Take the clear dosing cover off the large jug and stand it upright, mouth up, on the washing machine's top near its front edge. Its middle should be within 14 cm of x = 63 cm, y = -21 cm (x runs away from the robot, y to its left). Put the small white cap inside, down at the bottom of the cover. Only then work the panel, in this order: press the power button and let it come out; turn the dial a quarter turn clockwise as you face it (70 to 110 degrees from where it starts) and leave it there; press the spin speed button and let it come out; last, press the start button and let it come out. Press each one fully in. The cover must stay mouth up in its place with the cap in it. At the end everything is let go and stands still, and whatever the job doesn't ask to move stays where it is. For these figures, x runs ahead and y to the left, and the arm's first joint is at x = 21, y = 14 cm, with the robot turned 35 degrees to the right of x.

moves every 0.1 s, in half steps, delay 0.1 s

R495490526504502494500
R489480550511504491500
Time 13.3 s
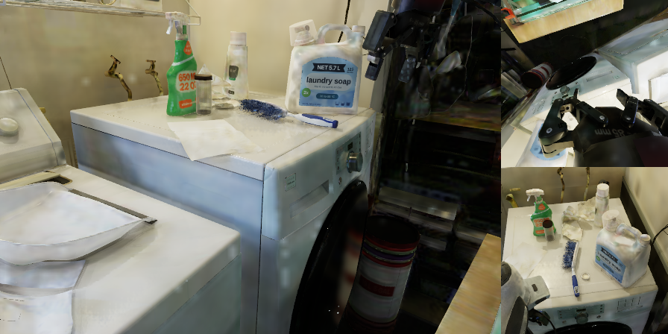C522 R560521399486598511414493450087e658451312

R484470577515508485500
R477464597519510481500
R472462609519512477500
R473470593515510481500
R471470593517510483500
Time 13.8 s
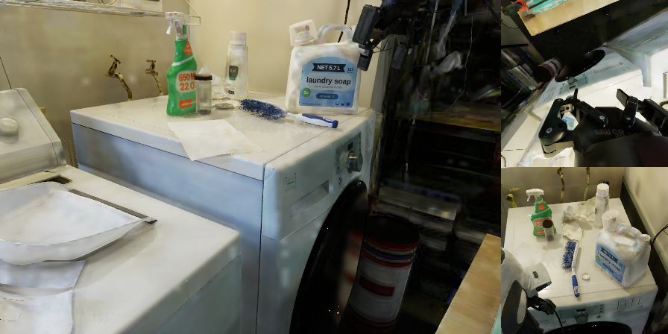C522 R559516410495598521412505453087e651446314

R471468597521510483500
R470464605525512481500
R473468587521510485500
R471470591523510487500
R471468597527510487500
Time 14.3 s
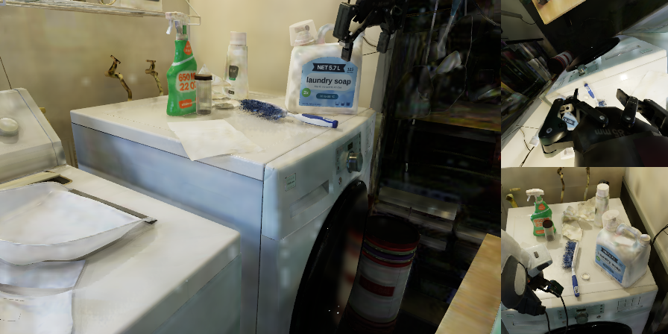C522 R555512425506594532411520459087e639441320

R472466605531512486500
R470466609535512486500
R468466610539512486500
R469472596535510490500
R469472596538510492500
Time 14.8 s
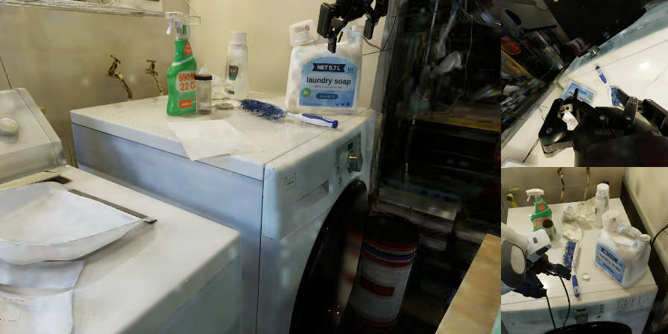C522 R552507442517585550411535470087e629438326

R469472600544510494500
R474476581534506496500
R474480583538506496500
R471476589542504498500
R469474598550504499500
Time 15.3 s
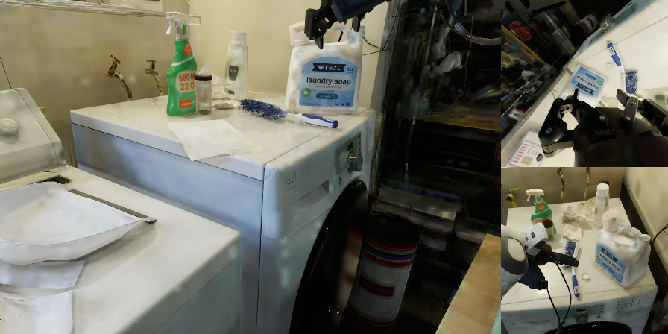C522 R549503456524569569412545485087e621437331

R467478600554502501500
R467480600554498505500
R465484598554496507500
R467484594554492509500
R465486590552490509500
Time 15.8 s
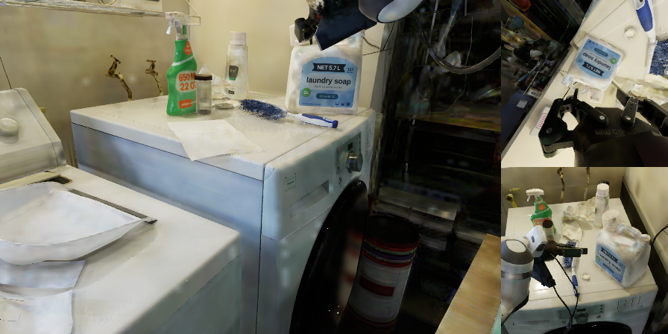C522 R546499472525540588413549502087e614437338

R467488586552488511500
R470486583552488511500
R470486583554488511500
R470488581553488513500
R473492561536492510500
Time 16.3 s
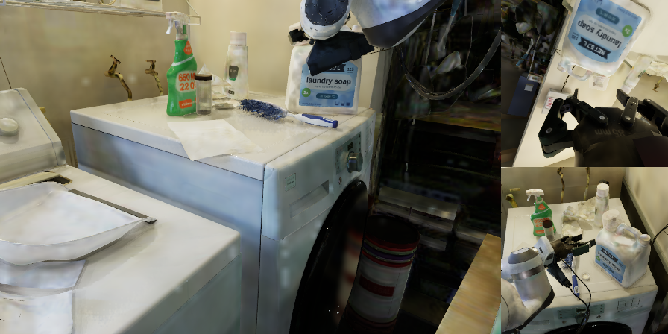C522 R543497486516507598410543512087e611437351

R473496559532492510500
R475488555532492510500
R477486553534492508500
R484494541524494507500
R484496539520494505500
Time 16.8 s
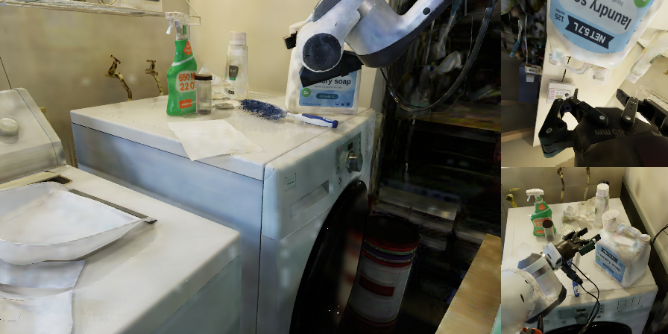C522 R540496494511486598408536515087e609439364

R486494535518496505500
R488490533518496505500
R490492534518496505500
R490492534518496505500
R490494534518496505500
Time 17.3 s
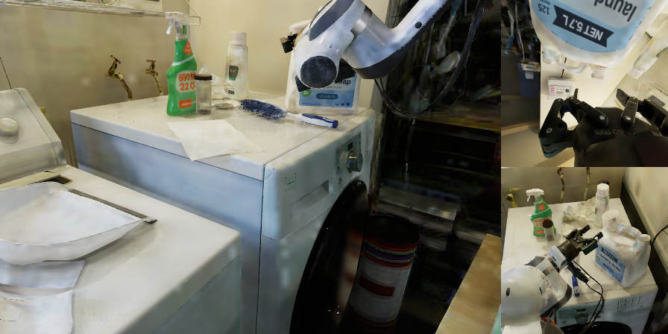C522 R539496498508476597407533516087e608441373

R490494530514498505500
R491496524510498503500
R489496517506498502500
R489494511
R491492510
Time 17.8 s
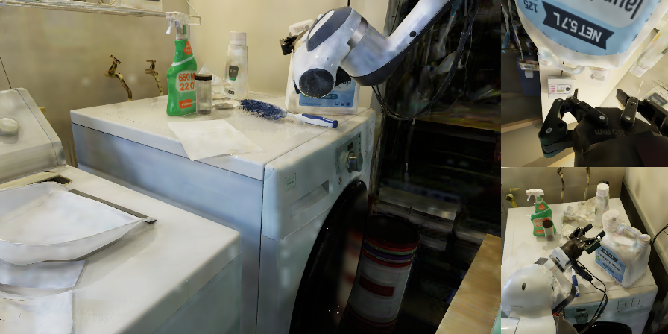C522 R538496502507471595406531517087e608443378

R494490508
R494492508
R496494508
R498498506
R498500504
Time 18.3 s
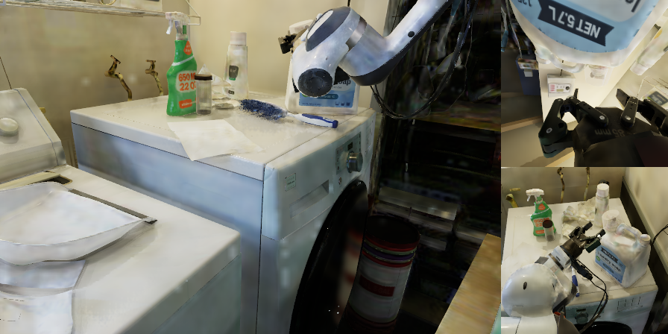C522 R538495502507469595406530517087e608444378

hold
hold
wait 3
R499498512
R497498524
R494498544
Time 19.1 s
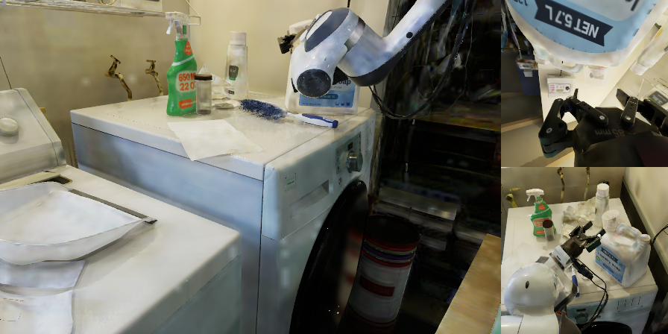C522 R537495503507469595406530517087e608444380

R491500560
R493502566
R493504564
R491504552
R492504544
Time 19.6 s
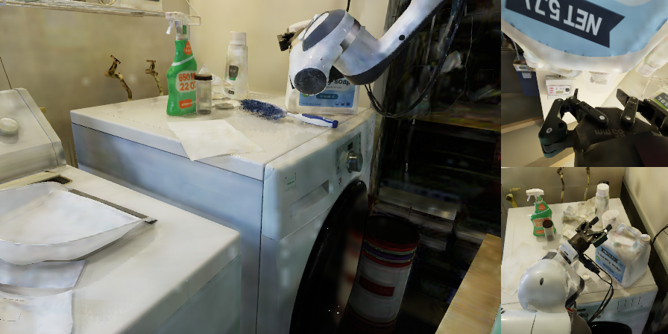C522 R538494512508467594406528518087e608447385

R492502536496500496500
R492502532496500496500
R492502530494500496500
R491502522494498494500
R491502520494498494500
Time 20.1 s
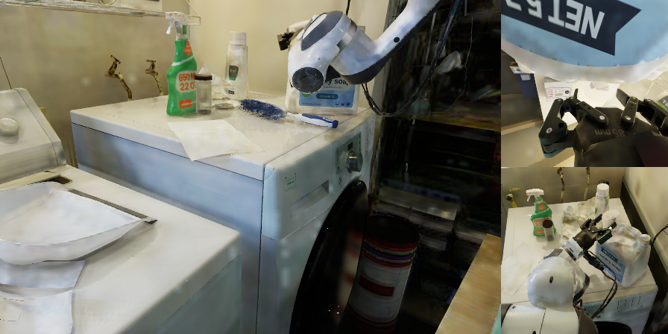C522 R538493517509467594405527519087e608449389

R493502520494498494500
R495504524494498496500
R493504520496498496500
R493504516496498496500
R491504512494498496500
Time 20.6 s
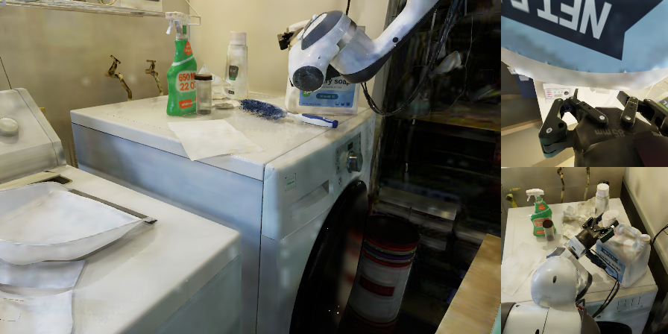C522 R539493520509467594406527518087e608450390

R492504508494500496500
R492502506494500496500
R492502506494500496500
R494502506
R498502504
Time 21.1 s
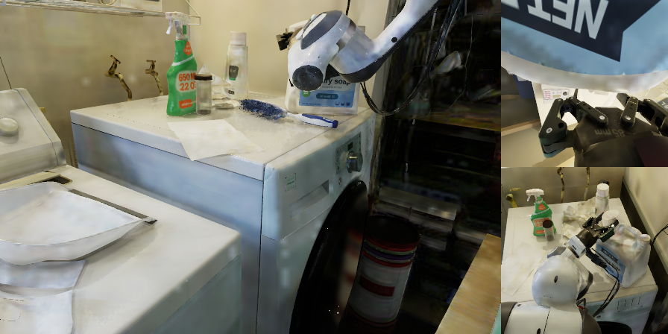C522 R538493521508468594406529517087e608450391

hold
R504504500
R504504500
R504502500
R504502500
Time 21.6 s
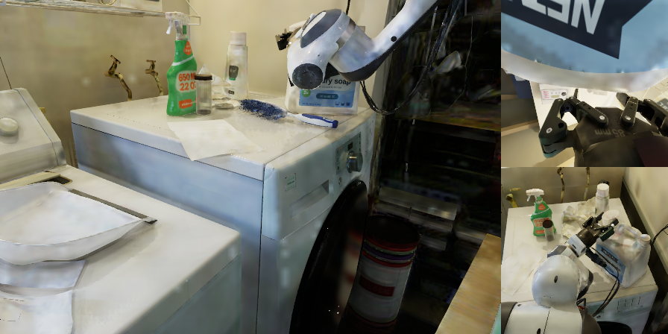C522 R537494521507469595406530517087e608450391

hold
hold
hold
hold
R500498498502500500460
R500498498502500500460
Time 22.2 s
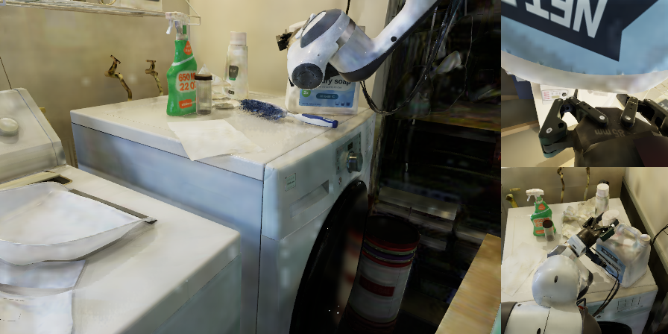C522 R538494521508469595406530517086e608450391

R500498498502500500460
R500498498502500500460
R500498500502500500460
R500498500502500500460
hold
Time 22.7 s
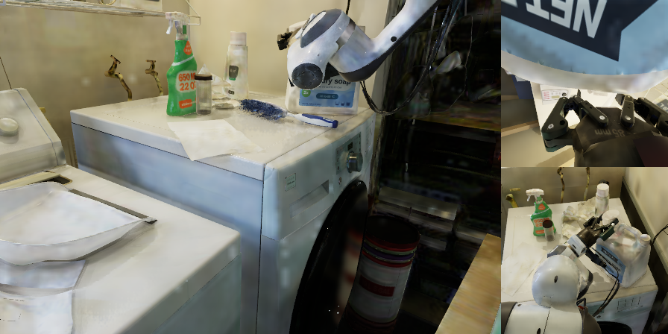C522 R538494521508469595406530517076e608450390

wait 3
R494482498
R490464495
R478434491
R469402486
R462388470501500486490
R460384452501500474490
R475426437496504462490
R490466429494506454490
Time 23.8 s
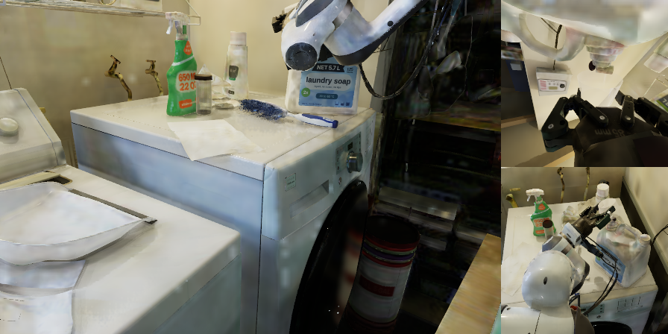C522 R532480519507466594408535520076e607448386

R500494424495506448490
R506506422495506444490
R510508420495508442490
R510504418495508442490
R512504419495508442490
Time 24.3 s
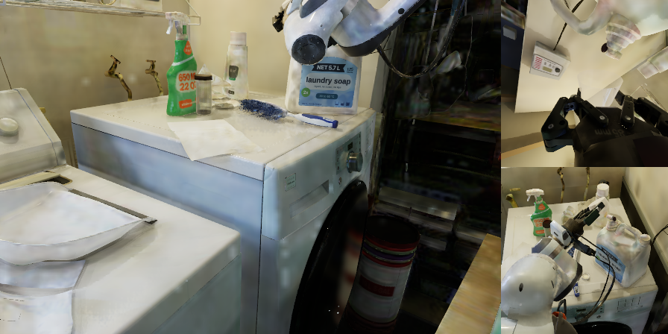C522 R529477509501466594425562523076e608443377

R512506419497508442490
R514510421497508442490
R516514423495508444490
R518518425495508444490
R518520425495506444490
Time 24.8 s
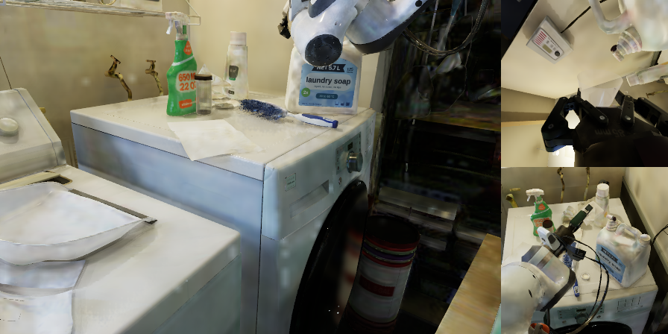C522 R527478497494467594453584526076e609439366

R518524427495506444490
R518528429495508442490
R520532429495508442490
R518536431495508444490
R518540433495508444490
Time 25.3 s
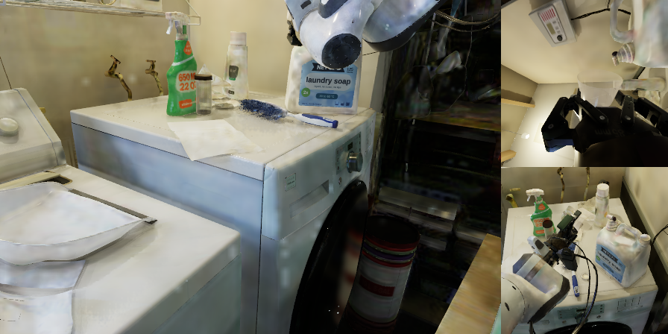C522 R527483487486472595486596526076e610437356

R518542433495508444490
R518544433495506444490
R518546433495506444490
R518548433495504444490
R518550433495504444490
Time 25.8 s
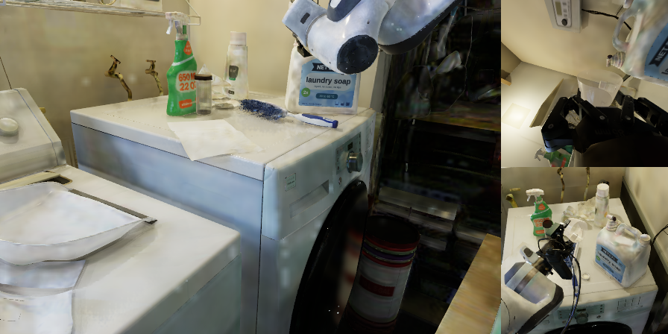C522 R526490478481480596521595524076e612437349

R518552433497502444490
R517554435497502444490
R519558435495500444490
R519562437495500446490
R519564437495500446490
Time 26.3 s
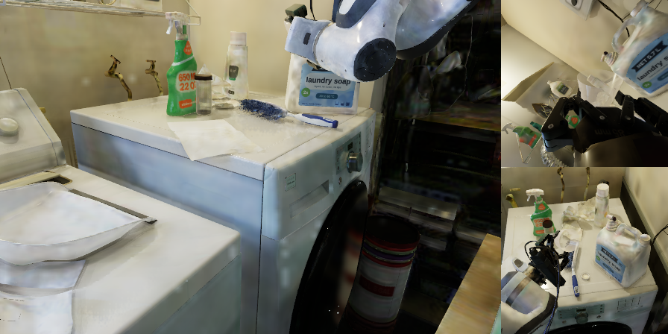C522 R525500468475489596553582523076e613437342

R519566437495498446490
R519570437495496446490
R519572437493496446490
R521574439493494446490
R519576439493494446490
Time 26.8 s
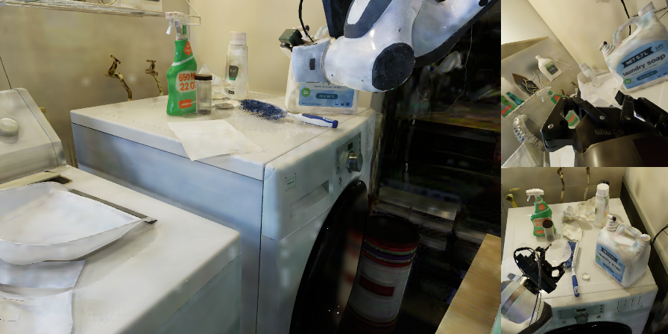C522 R525512458470501595577559524076e613437338

R519578441493494446490
R519580441493494446490
R519580441493492446490
R519580441493492448490
R519582443491492447490
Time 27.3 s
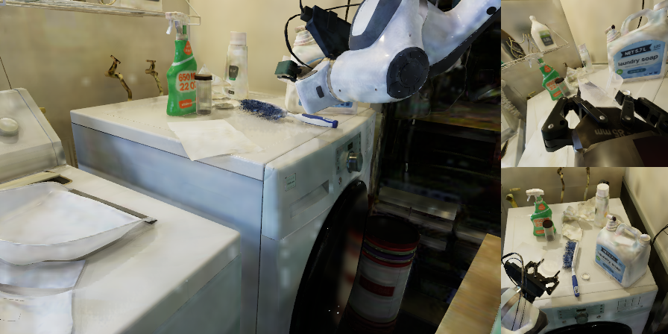C522 R524526449467515593591530528076e613437336

R519584443491492447490
R518584455492494456490
R518582465494496466490
R517578477493500476490
R519560489495502484490
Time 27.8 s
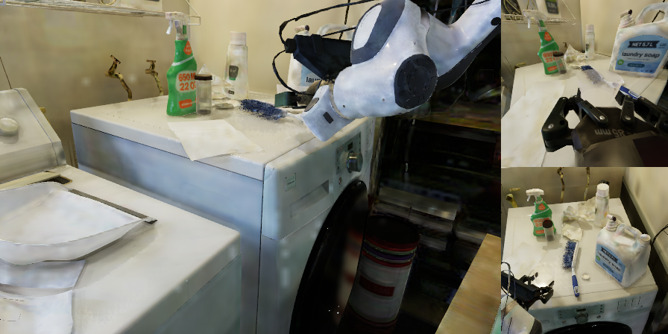C522 R524539440467527590594504533076e612437337

R518552497496504492490
R518546501496506496490
R518544501498504498490
R518540501
R518538503
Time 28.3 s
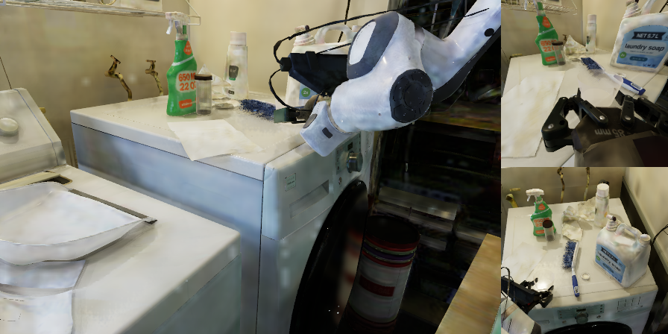C522 R524546438468530590594501533076e610437343

R516534503
R516534503
R514532501
R514526501
R514520501
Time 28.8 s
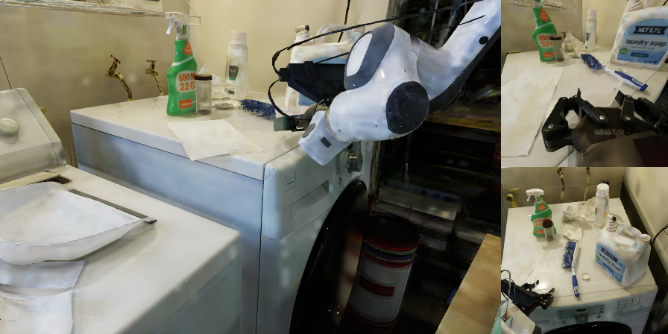C522 R525550439469530590594500533076e609437347

R514514501
R514510501
R512508501
R512508501
R510506499
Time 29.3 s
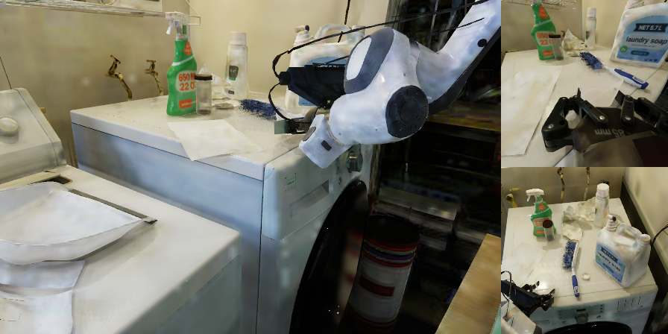C522 R525552439469531590595500533076e608437349

R506504498
R504502498
hold
hold
hold
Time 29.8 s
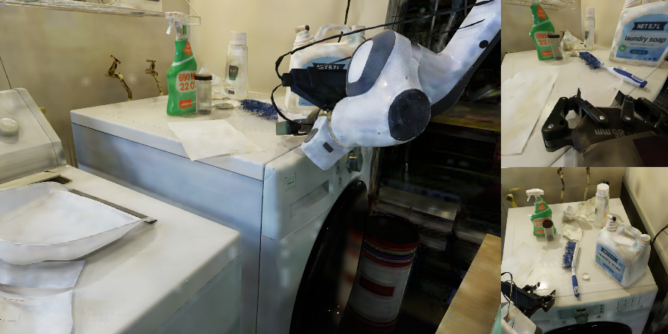C522 R526552439469530590595501532076e608437349

R502502500498502498514
R502502500498502498512
R502502500498502498512
R502500500498502500506
hold
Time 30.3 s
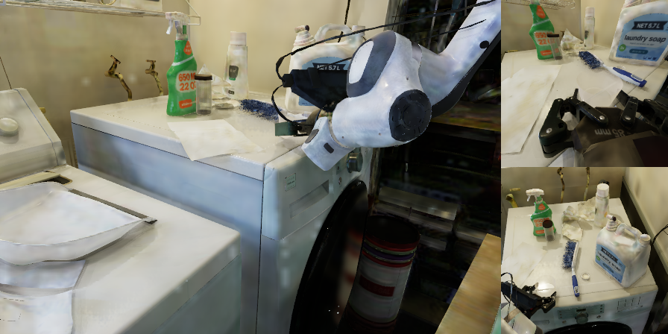C522 R527553439469530590595500532087e608437349

hold
hold
hold
R496498500
R496496500
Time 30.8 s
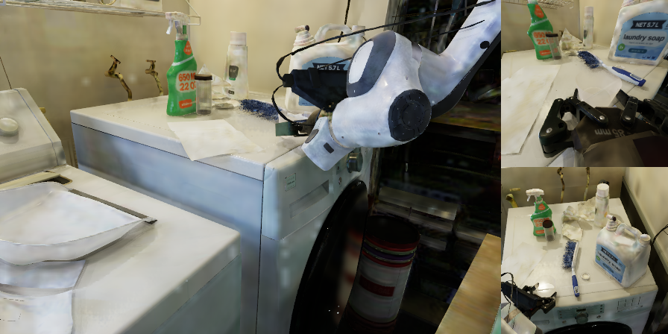C522 R527553439470531590595501531087e608437349

R494496500
R501488484
R508482468
R517466445
R526452425
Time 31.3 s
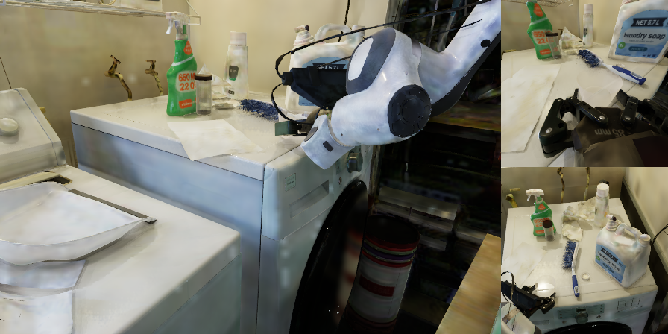C522 R527553437470533590595502531087e609437346

R530452429506498498500
R537432446500510508500
R540418466491520516500
R539410488483530519500
R534408502479532523500
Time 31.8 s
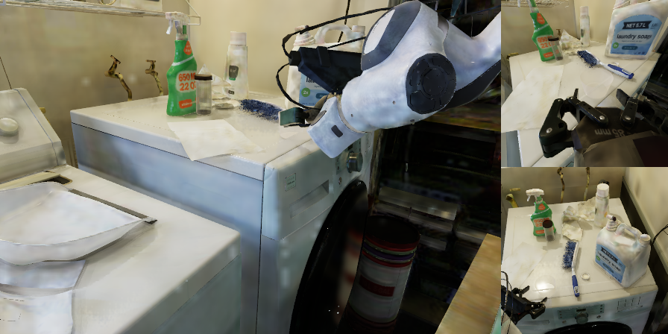C522 R529544427475538589597508524087e615439328

R533424524475534519500
R530440540469534516500
R529464564465532510500
R524486581460530504500
R518504569468520498500
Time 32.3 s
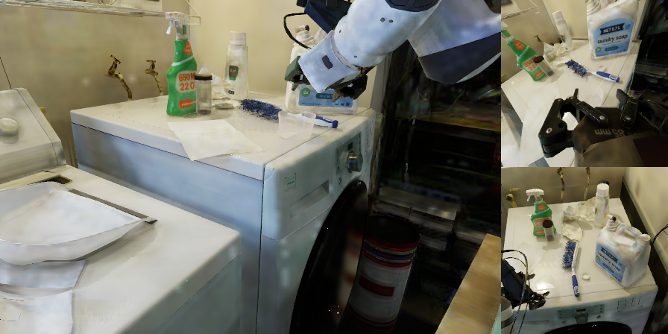C522 R534529433489551585597523499087e623440320

R512522575464518496500
R510532579462520492500
R510534575464518492500
R510536583462520490500
R512540585458524490500
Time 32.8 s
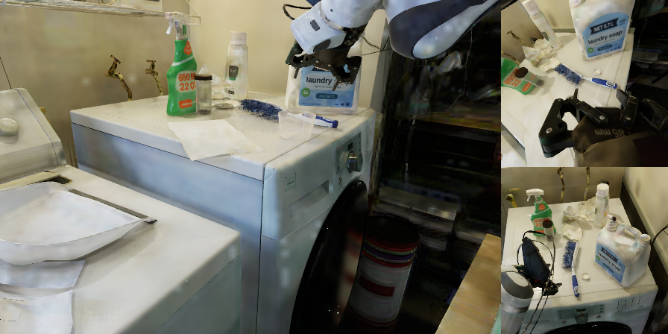C522 R537527447497567575596524482087e621437332

R510538571464520490500
R508542573460520490500
R510548575456522492500
R512554575450526493500
R510560577446528493500
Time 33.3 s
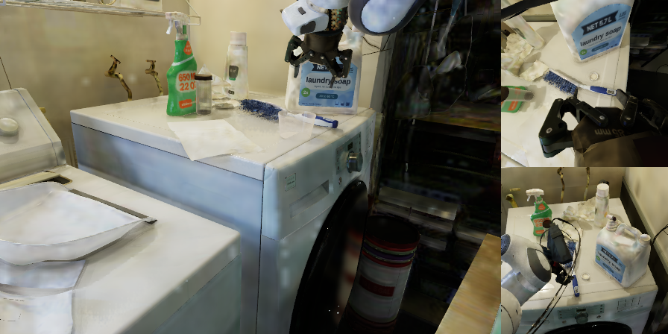C522 R539529461506581558592518464087e616436348

R508568573444526495500
R506572568444526497500
R505584556454520496500
R506590542464514494500
R507590526472508493500
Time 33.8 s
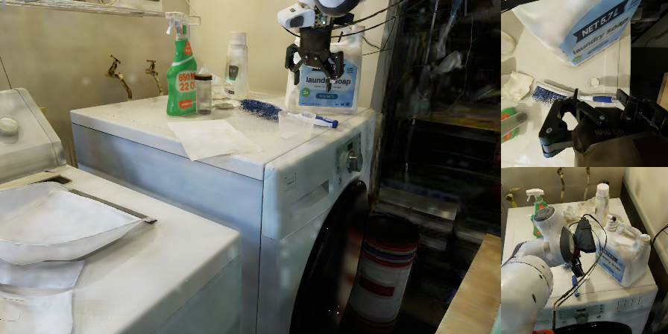C522 R542537475511594532584508446087e610440367

R506582508480504493500
R508568498484502493500
R508556494488500491500
R508548494490500493500
R508544494492500494500
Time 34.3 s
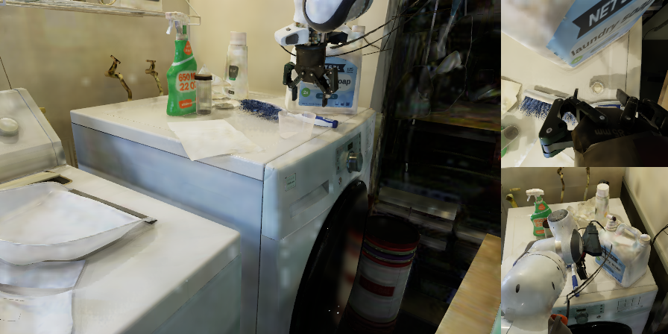C522 R542547478512596524582504443087e607443376

R508538494494500494500
R508538496494500494500
R508540496494500494500
R508542498496500494500
R508542498496500494500
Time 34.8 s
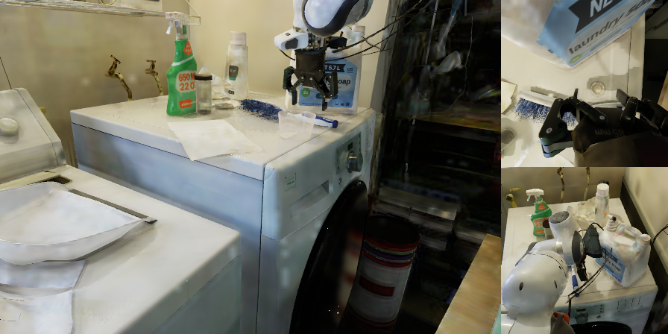C522 R542550478512597523582503443087e606444378

R508536496496500494500
R510532495496500494500
R510528495496500494500
R510526495496500494500
R510526495496500494500
R510526495496500494500
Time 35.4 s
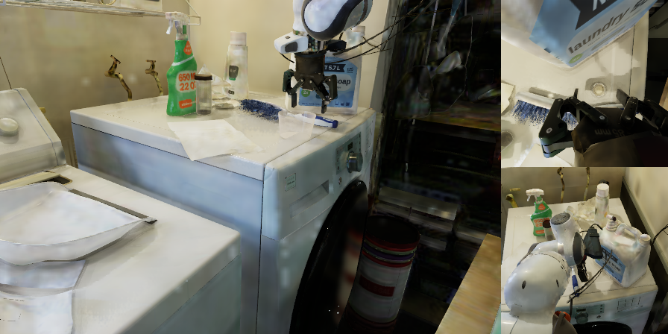C522 R542552479512597522582503443087e606445379

R508524494496498494500
R508516494498498494500
R506508496
R504500496
R502496496
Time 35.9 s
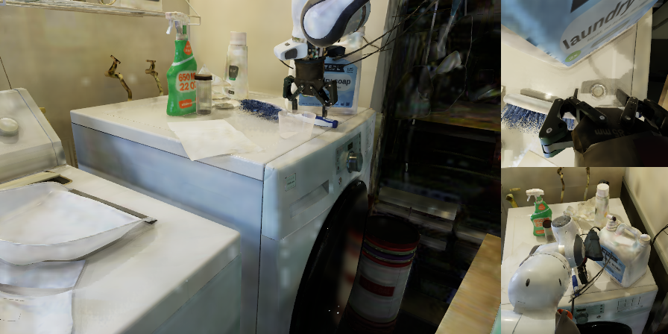C522 R543555478514597521583501444087e605445380

R502494496
R502494496
R504494496
R504494498
R502494498
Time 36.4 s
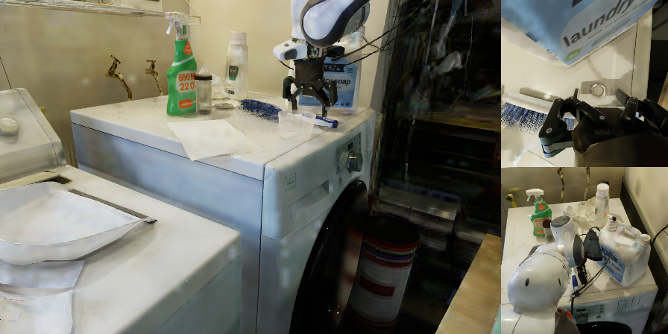C522 R543555478514597521583500444087e605445380

R502494498
R500496498
hold
hold
hold
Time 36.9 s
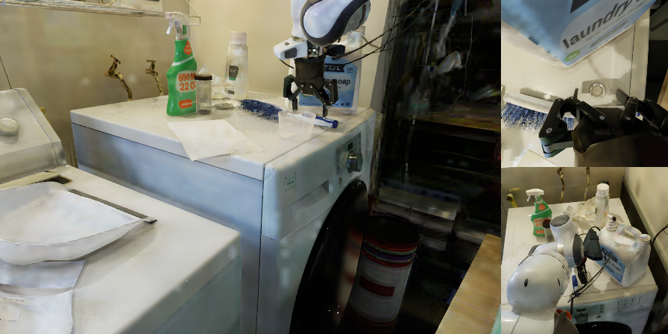C522 R543555478515597521583500444087e605445380

hold
R500502500500500500460
R500502500500500500460
R500502500500500500460
R500502500500500500460
R500502500500500500460
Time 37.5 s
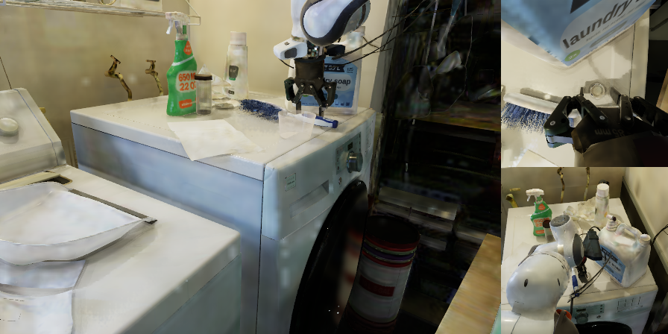C522 R543555478515597521583500444060e605445380

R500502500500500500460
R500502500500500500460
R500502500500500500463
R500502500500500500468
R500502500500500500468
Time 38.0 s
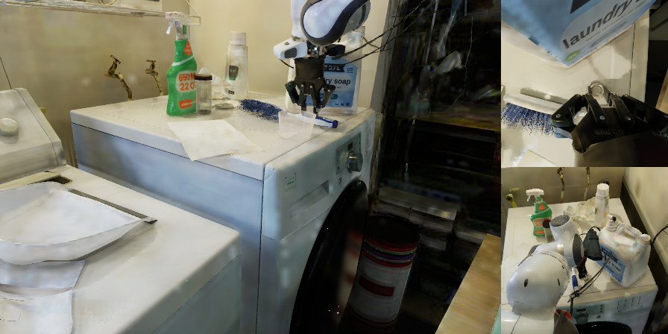C522 R543554478515597521583500444032e605445380

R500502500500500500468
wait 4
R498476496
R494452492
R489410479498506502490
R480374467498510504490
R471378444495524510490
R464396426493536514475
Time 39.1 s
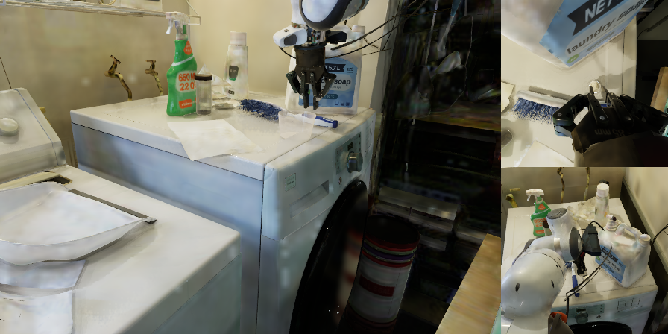C522 R542544476516596521581500441020e606443376

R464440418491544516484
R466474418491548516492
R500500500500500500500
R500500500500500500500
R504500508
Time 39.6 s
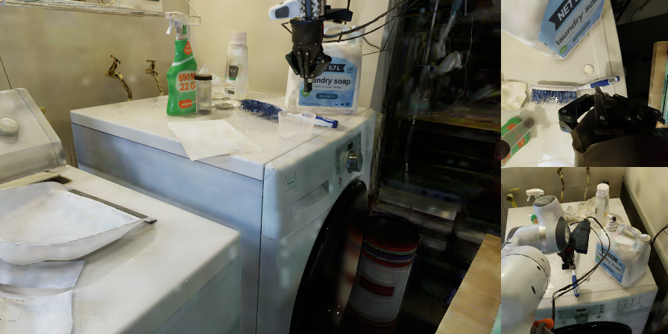C522 R538534466515597517568502427000e608441369

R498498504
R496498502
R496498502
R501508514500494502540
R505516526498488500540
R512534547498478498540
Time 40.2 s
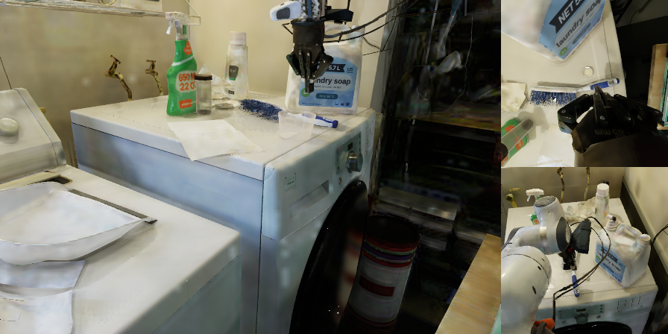C522 R539535466516597517568502427008e608441370

R517548565500470498540
R514560567500472500540
R511566561500476500534
R504550542500482500525
R498544530500486502517
